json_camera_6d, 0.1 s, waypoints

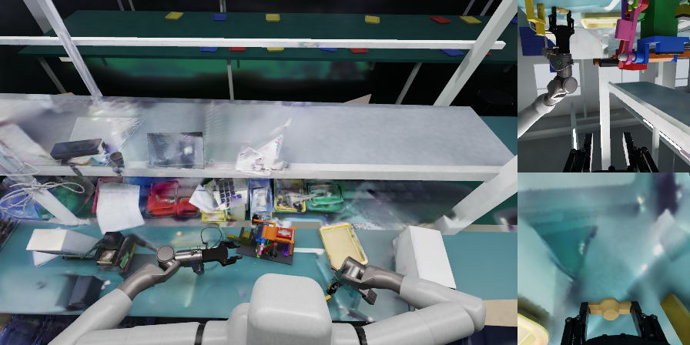R 331 515 1103, -8 59 80, -59 62 -52, 52. L -80 306 938, 96 -3 29, -21 -76 62, 37. Camera 1192, 1 -63 -77
{"right": {"position": [0.331, 0.515, 1.103], "rotation": [0.801, 0.518, -0.299, -0.592, 0.619, -0.516], "gripper": 0.052}, "left": {"position": [-0.080, 0.306, 0.938], "rotation": [-0.201, 0.653, 0.730, -0.209, -0.757, 0.619], "gripper": 0.037}}

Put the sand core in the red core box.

{"right": {"position": [0.332, 0.514, 1.104], "rotation": [0.801, 0.518, -0.301, -0.594, 0.621, -0.511], "gripper": 0.045}, "left": {"position": [-0.080, 0.307, 0.938], "rotation": [-0.201, 0.652, 0.731, -0.206, -0.758, 0.619], "gripper": 0.038}}
